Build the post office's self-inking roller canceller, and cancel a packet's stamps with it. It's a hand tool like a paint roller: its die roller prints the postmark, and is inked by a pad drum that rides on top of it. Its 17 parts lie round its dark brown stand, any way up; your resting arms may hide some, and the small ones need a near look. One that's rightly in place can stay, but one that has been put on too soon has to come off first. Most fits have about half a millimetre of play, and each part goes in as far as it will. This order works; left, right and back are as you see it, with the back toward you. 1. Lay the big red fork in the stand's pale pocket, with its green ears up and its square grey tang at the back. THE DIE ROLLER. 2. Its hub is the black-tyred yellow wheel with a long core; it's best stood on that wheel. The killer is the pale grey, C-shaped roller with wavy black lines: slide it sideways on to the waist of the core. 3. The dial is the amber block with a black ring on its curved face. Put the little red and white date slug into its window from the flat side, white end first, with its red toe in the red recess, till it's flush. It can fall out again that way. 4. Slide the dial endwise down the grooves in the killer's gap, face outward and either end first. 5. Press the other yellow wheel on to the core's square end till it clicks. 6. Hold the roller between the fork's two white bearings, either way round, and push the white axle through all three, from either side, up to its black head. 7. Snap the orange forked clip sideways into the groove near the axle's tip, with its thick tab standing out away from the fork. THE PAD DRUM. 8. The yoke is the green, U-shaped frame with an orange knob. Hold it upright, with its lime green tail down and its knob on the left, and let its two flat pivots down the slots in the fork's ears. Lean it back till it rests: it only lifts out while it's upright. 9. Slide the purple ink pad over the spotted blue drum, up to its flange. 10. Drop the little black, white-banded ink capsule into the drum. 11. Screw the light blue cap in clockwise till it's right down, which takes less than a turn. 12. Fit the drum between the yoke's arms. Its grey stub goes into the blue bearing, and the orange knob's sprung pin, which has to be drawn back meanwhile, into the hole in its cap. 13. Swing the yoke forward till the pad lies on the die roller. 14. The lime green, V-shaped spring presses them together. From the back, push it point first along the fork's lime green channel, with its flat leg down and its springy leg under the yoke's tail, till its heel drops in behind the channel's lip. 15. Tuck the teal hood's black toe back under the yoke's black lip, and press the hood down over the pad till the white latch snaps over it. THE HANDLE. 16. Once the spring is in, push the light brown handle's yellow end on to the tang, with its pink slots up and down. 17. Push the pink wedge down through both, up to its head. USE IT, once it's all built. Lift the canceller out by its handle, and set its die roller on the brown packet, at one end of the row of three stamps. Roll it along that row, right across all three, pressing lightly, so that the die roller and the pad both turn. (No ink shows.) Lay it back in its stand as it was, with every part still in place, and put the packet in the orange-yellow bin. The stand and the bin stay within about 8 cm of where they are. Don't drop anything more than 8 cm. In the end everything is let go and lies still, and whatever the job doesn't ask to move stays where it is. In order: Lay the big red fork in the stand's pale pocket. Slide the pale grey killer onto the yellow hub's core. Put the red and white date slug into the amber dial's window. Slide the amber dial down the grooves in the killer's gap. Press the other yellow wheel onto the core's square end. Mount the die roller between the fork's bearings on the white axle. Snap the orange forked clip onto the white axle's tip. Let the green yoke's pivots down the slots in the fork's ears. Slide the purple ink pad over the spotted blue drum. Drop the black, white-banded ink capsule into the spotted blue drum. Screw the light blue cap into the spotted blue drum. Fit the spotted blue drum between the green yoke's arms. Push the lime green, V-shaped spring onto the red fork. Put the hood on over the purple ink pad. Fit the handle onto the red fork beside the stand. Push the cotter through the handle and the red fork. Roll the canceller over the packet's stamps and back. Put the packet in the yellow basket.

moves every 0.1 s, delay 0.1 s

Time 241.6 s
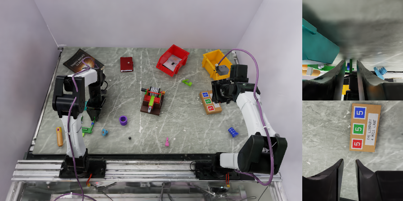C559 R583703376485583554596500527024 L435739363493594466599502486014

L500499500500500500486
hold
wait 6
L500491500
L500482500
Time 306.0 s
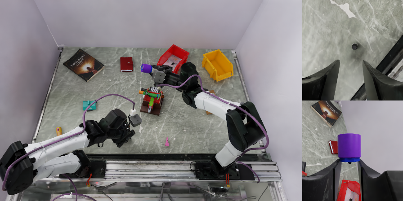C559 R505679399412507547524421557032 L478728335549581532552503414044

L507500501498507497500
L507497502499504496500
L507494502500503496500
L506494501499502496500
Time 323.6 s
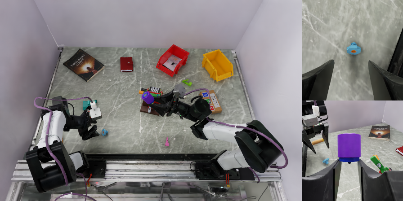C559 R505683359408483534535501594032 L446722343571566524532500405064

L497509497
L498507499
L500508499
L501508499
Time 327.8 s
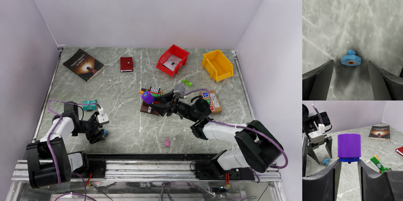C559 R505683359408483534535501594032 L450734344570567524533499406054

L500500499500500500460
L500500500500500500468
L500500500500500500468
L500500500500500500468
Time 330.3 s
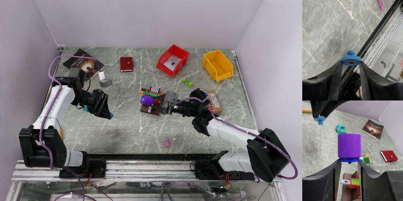C559 R505685359403503525522460589032 L463698350572569505559443443032

R500495499 L521461504473484492490
L522460505473484491490
L524460505473484490490
L526460504473484490490
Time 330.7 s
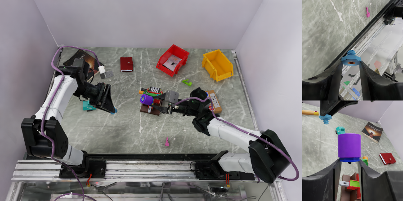C559 R505683359403502524521459589032 L468690353573568499564431468032

L526460504473484489490
L527460505473484489490
L528460506473484489490
L528461507474484489490
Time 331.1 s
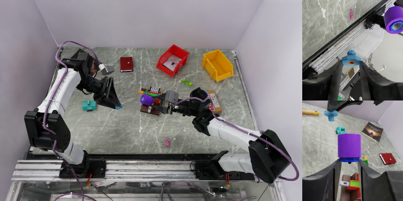C559 R505683359403502523521459589032 L474683355577564495564423496032

L530462508474484489490
L531464508474484489490
L525470507481488491490
L524476508485490491490
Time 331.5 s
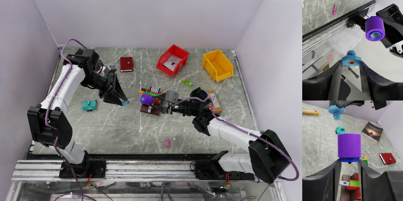C559 R505683359403502524521459589032 L482677355580559490559423525032

L522480510490492492490
L523482511492493492490
L520484509494495493490
L517488508497497493490
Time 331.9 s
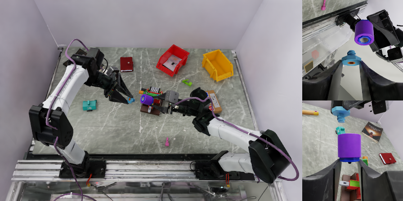C559 R505683359403502524521459589032 L487675356582556491555425537032

L514491507498498494490
L513494506500499494490
L513497505500500495490
L512499504500500495490
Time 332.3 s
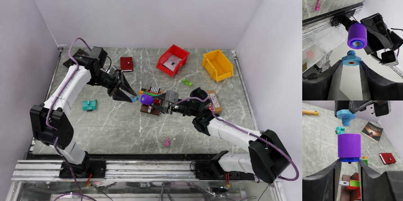C559 R505683359403502524521459589032 L490675358583555491554426540032

L510497503500501495490
L507496503501501495490
L505495502501501495490
L504494502501501495490
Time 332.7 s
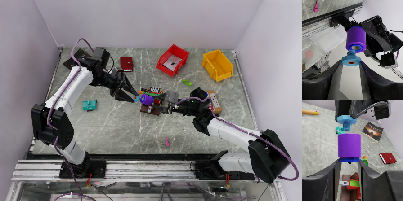C559 R505684359403502524521459589032 L492676358583555492553425540032

L504494501501501496490
L504494501501501496490
L504494500501501496490
L503495500501501497490
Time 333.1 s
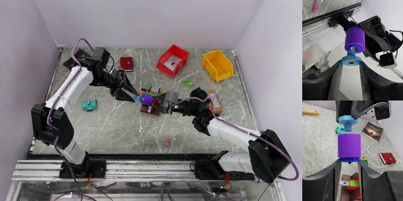C559 R505683359403502524521459589032 L492675358584553492552424540032

L502497500
hold
hold
hold
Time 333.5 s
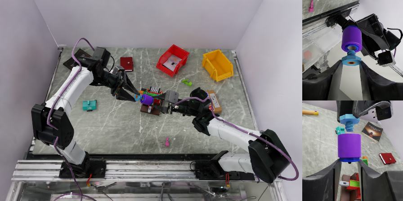C559 R505683359403502524521459589032 L493674358585552491550423539032

hold
L500501500503503500490
L502501499506507500490
L502501499506507500490
L501499499505506500490
L499495499505503500490
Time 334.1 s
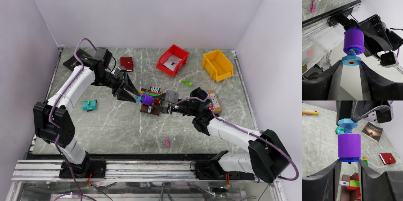C559 R505684359403502524521459589032 L494676358585552488552423536032

L499493499505502500490
L499493500504502500490
L499493500504502500490
L499493500503501500490
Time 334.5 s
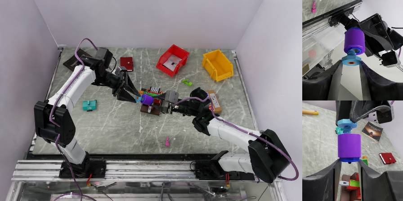C559 R505684359403502524521459589032 L493675358585552489552422533032

L499497500
hold
hold
hold
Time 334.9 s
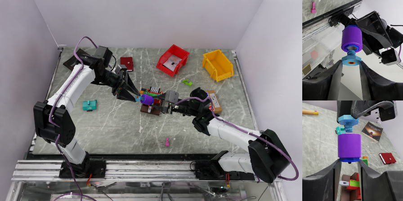C559 R505684359403502524521459589032 L493674358585552488553421532032

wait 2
L501501502
L502501503
L502501503
L501501503
L501502503
L501502503
L501502503
L501501503
L501501502
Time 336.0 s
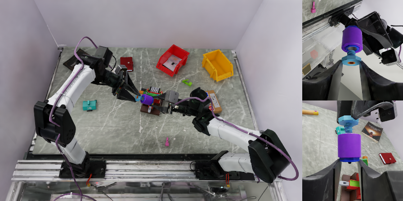C559 R505684359403502524521459589032 L493675358585552488553421532032

hold
hold
hold
hold
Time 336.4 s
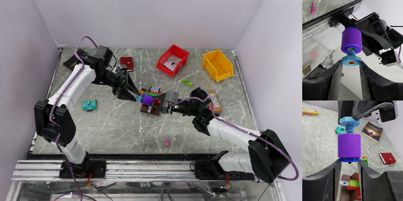C559 R505684359403502524521459589032 L494675359585552489552421532032

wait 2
L500500499
L500501498
L500501498
L499501498
L499501498
L499501498
L499501498
L499501498
L499501498
L499501498
L499501498
L499501498
L499500498
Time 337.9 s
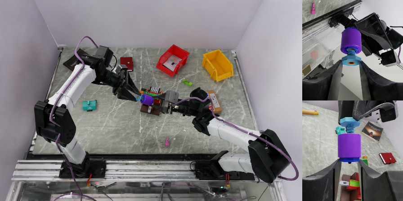C559 R505684359403502524521459589032 L494675359585552489553421532032

hold
hold
hold
hold
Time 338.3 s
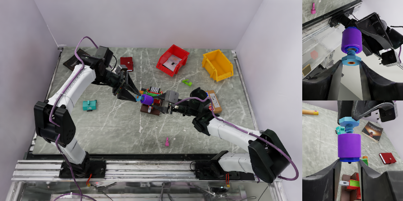C559 R505684359403502524521459589032 L494675358585552489553421532032

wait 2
L502502500
L505504500
L507506501
L509505502
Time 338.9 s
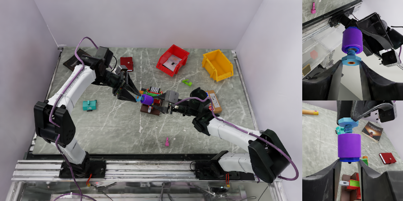C559 R505684359403502524521459589032 L494676358584552488553422533032

L507503503
R499498500 L506502502
R499497500 L505501501
R499497500 L505501501
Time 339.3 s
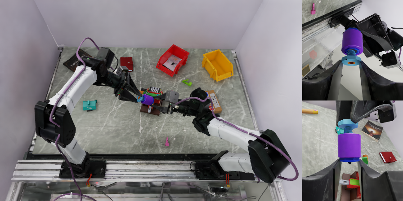C559 R505684359403503524521460589032 L495676358585552489553422533032

R499497499 L505501501
R499497499 L504501500
R499497500 L503501500
R499497500
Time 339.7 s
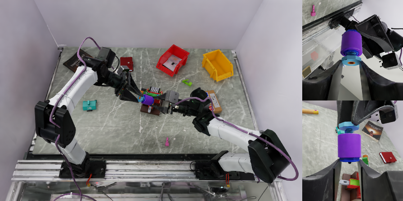C559 R505684359403503524521459589032 L496677358584553489553421531032

R499498500
R499498500
R499498500
R499498500
R499498500
R499498500
R499498500
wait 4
L501502500
L503503500
L503504500
L502504501
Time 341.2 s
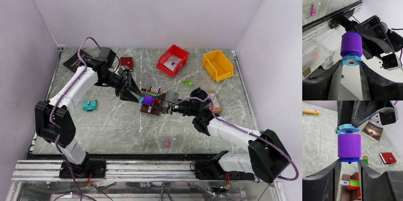C559 R505684359403502524521459589032 L496677358584553489553421532032

L502503501
L502503501
L502503500
L502503501
L502502501
R500497501 L502501500
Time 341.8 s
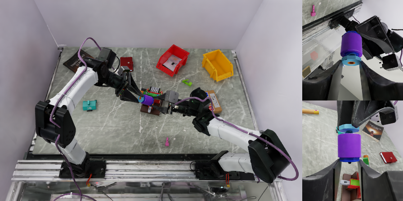C559 R505684359403503524521460589032 L496677359584553489553422532032

R500497500 L502501500
R500497500
R500496500
R499496499
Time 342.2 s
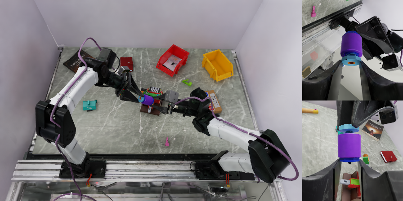C559 R505685359403503525521460589032 L496678359584553489553421532032

R500496500
R500496500 L501500500507506500507
R500496500 L500501501514510501500
R500496500 L501500501521514501500
R499495500 L501498501526517502500
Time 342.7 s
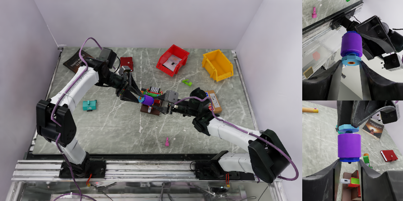C559 R506685359403505525521461590032 L497678359584553488554420525033

R499494499502499502490 L501497500528518503500
R499494499 L500497500529519504500
R498495499 L500498499530519504500
R498495498 L500498499530519504500
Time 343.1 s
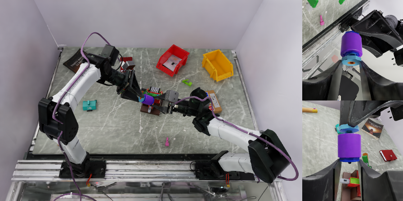C559 R506685360403504526522461589032 L497678359582556488556417498033

R498496498 L500499499530519504500
R498496498 L500499499530519505500
R498496498 L500499498529519505500
R498496498 L501499498529519505500
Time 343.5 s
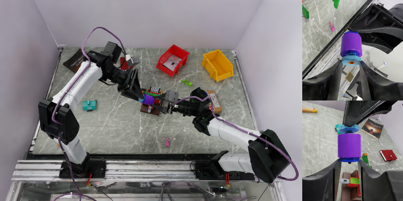C559 R506685360403504526522461589032 L497678359580560489554422469033

R498496498 L501499498529520505500
R498495498 L501498499530520505500
R498494499502499502490 L501497498530520504500
R498493499503499502490 L500497498530520504500
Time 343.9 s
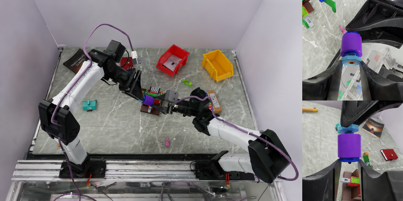C559 R506686360403505525522462590032 L497679359576564491549433444033

R498492499503499502490 L500495498530520503500
R498490499504499503490 L500493498531520503500
R498488500505499503490 L500491499532520503500
R498488500505499504490 L500491499532520502500
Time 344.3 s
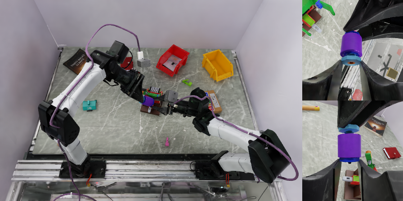C559 R506687359403507525521463591032 L497680359573568493539450423033

R498488501505499504490 L500491499532520502500
R498488501505500504490 L500491500532519501500
R498490501504500503490 L500493500531519502500
R499493500503500502490 L501496499530519502500
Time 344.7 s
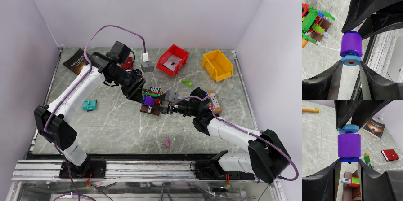C559 R506685359403504525521461590032 L497678359572570499525473407033

R499496500 L501499499529519503500
R499498500 L501501499528520503500
R499498500 L501501499528520503500
L501501499528520504500
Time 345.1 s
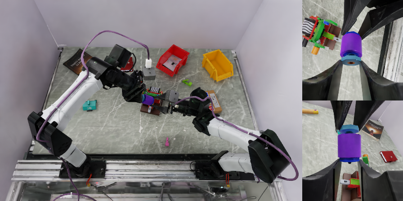C559 R505684359403503525521461589032 L497677359571570505510497401033

L501502499527519504500
L501502499527519504500
L501502499527519504500
L501503499527520504500
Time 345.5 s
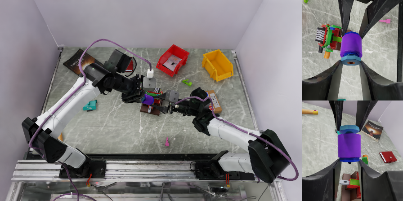C559 R505684359403503525522460589032 L497677359571569511493522403033

L501503499527520504500
L501503499526519504500
L501504499526519504500
L501504499526519505500
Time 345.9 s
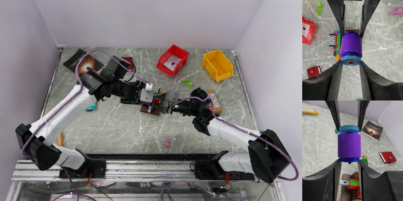C559 R505684359403502525522460589032 L497677358572567516478545413033

L501505499526519505500
L501505499526519505500
L501505498526519505500
L501505498526519505500
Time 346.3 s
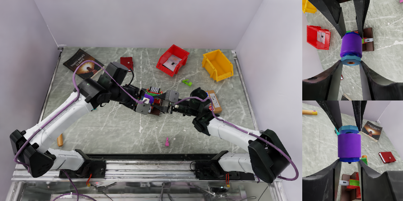C559 R505684360403502525522460589032 L497677359574564520464563432033

L501505498525519505500
L501506498525519506500
L501506498525519506500
L501506498526519506500
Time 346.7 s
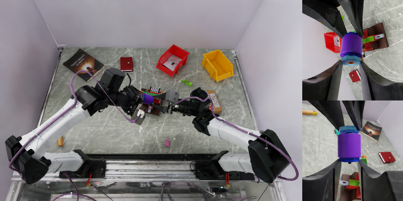C559 R505684360403502525522460589032 L497677359576560523454576455033

L500506498526520506500
R500502499 L500507498526520505500
L501506498518515504500
L501506498511511503500
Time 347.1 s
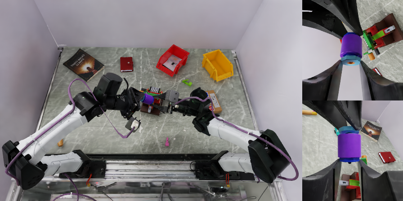C559 R505684360403502525522460589032 L497677359578557526446582483033

L501506497504507503500
L501506497501505502500
R500502498 L500506497500504501500
R500502498 L500506497499504501500
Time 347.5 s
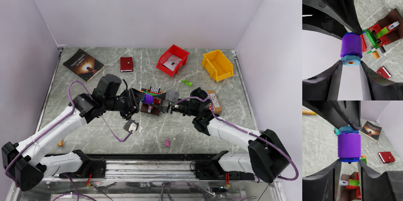C559 R505684360403502526523460589032 L498677359578557526445582487033

R500502498 L500506497499504501500
R500502498 L500506497499504501500
R500502498 L500506497499503501500
R500502498 L500506497498503501500
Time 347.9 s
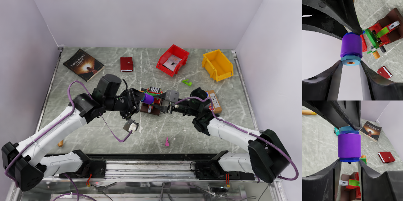C559 R505683360403502526523460589032 L498677359578557526444582488033

R500502498 L500507497498503501500
R500502498 L500506497498503501500
R500502498 L500506497498503501500
R500502498 L500503499499501500514
R500502498 L500499501500499500513
R501503499 L499498502501498500511
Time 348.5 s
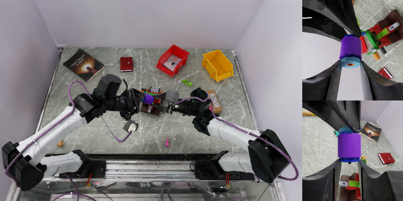C559 R505682359403500524522459588033 L498678358579557524444582488044

R502505501 L499496504502497500500
R502505501 L499495504502497500500
R501505501 L499495504502497500500
R502506501 L499495504502497500500
R501505501 L499495504502497500500
R501505501 L499495504502498500500
R501505501 L499495504502498500500
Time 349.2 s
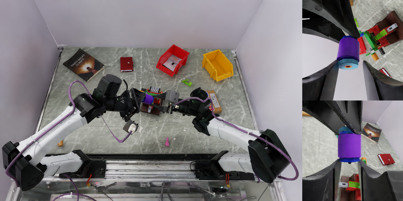C559 R505683359403501524522459588033 L498678358578557524444582488045

R501505501 L499495504502498500500
R501505501 L499495503
R501504501 L499495503
R501504501 L499495503
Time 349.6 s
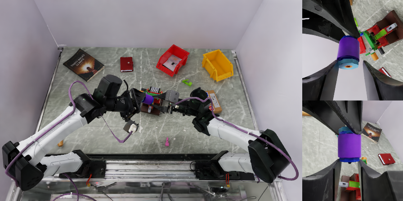C559 R505683359403501524522459589033 L498678358578558525443582488045

R501503501 L499495503
R501503501 L499495503
R501503501 L498495503
R502504503 L497495503
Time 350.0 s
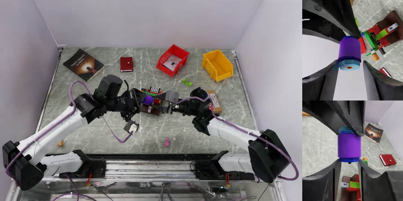C559 R505682358403501522520459589033 L498678358578557525444582488045

R502505503 L497496502
R502504503 L497496502
R502504503 L495495502
R502504502 L493494502
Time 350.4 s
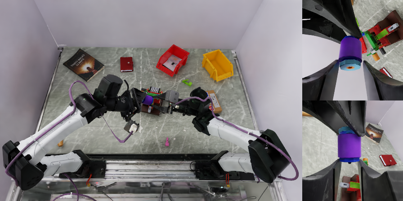C559 R505682358403501522520459589033 L499677358578557525444582488045

R502504502 L491494500
R502504502 L489495499
R502504501 L488496497
R502504501 L488495496
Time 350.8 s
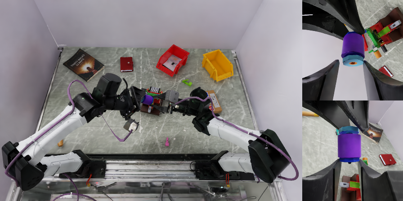C559 R505683359403501523521459589033 L497675360578556527445582488045

R501503500 L491496495493497499500
R501503500 L494498494486493498500
R501503500 L497501493480489497500
R501503499 L497505494475486497500
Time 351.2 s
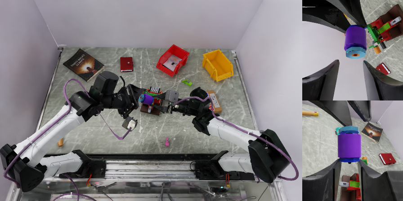C559 R505683359403502524521459589033 L495672360578556529448583481045

R501503499 L497511495472484498500
R500502499 L497514494470483499500
L496514493470483500500
L495513493470482500500
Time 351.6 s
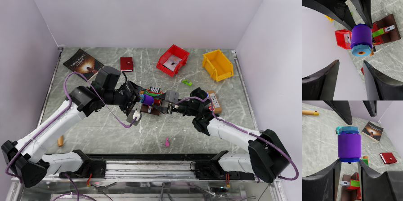C559 R505684359403502524521460589033 L495672360576559527456578455045

L495513493471482500500
L495513492471482499500
L495513491471482499500
L495512491470482499500
